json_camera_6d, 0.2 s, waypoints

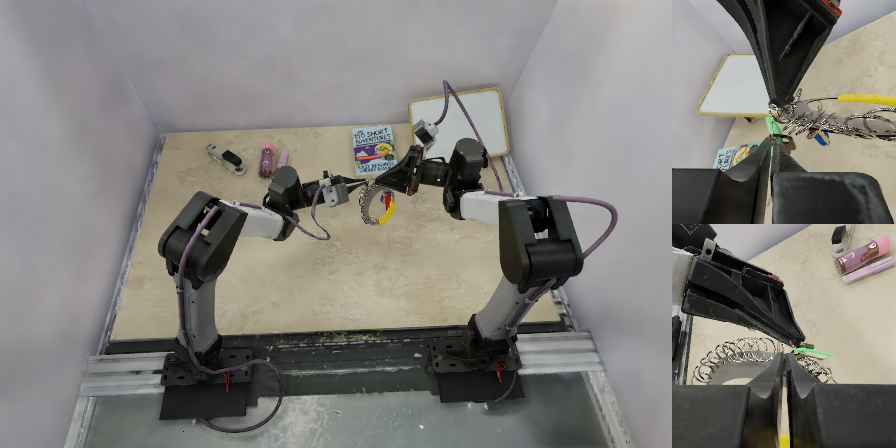R 107 -110 850, -97 -19 14, 23 -58 78, 2. L 63 -103 871, 97 -24 5, 23 97 8, 2. Camera 879, -1 -52 -86
{"right": {"position": [0.107, -0.110, 0.850], "rotation": [0.061, -0.791, -0.609, 0.227, -0.583, 0.780], "gripper": 0.002}, "left": {"position": [0.063, -0.103, 0.871], "rotation": [0.070, 0.069, -0.995, 0.232, 0.969, 0.084], "gripper": 0.002}}

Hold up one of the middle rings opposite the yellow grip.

{"right": {"position": [0.107, -0.110, 0.850], "rotation": [0.061, -0.791, -0.609, 0.227, -0.583, 0.780], "gripper": 0.000}, "left": {"position": [0.063, -0.103, 0.870], "rotation": [0.069, 0.071, -0.995, 0.234, 0.968, 0.085], "gripper": 0.000}}
